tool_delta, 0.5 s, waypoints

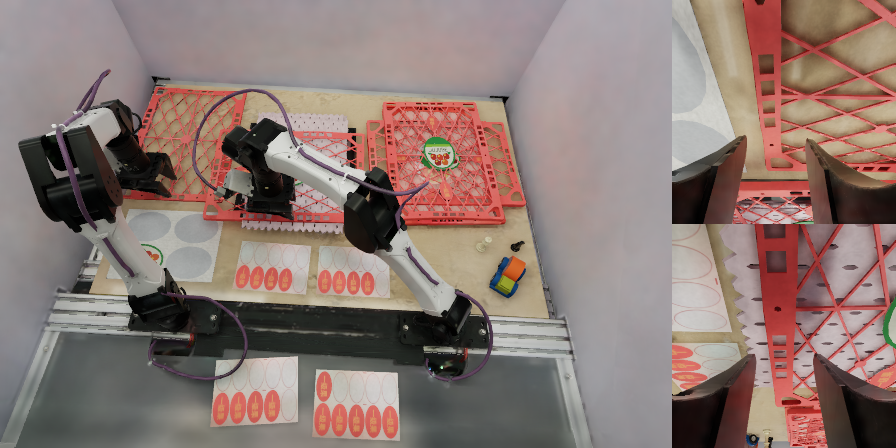R -96 779 448, -2 100 2, 1 -2 100, 47. L -421 817 529, 0 100 2, 4 -2 100, 49. Camera 867, 2 89 46, 100 -2 0

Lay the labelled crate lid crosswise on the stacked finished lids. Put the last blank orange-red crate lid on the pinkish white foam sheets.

R501498536502497502501 L497492535502499501499
